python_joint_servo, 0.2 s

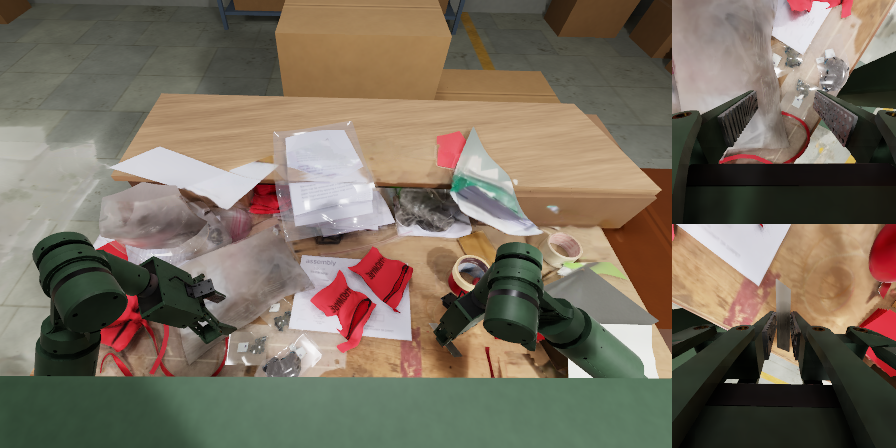R joints 118 -85 36 109 30 -119 -144, 326 -248 81, -1 0 -100, 49 -87 0, 17. L joints -87 -98 137 -139 4 126 19, 353 231 143, 14 -26 -96, -88 -47 0, 68. Torso joints 271. Base. Head 0 54. Camera 115 0 801, 58 0 -81, 0 -100 1
right.servo_j([2.058, -1.480, 0.625, 1.908, 0.517, -2.085, -2.517])
right.gripper.move(0.017)
left.servo_j([-1.517, -1.707, 2.383, -2.429, 0.064, 2.202, 0.333])
left.gripper.move(0.068)
torso.move(0.271)
base.move(0.000, 0.000, 0.000)
head.move(0.000, 0.949)

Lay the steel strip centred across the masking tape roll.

right.servo_j([2.146, -1.483, 0.728, 1.865, 0.573, -2.138, -2.517])
right.gripper.move(0.015)
left.gripper.move(0.070)
head.move(0.000, 0.947)
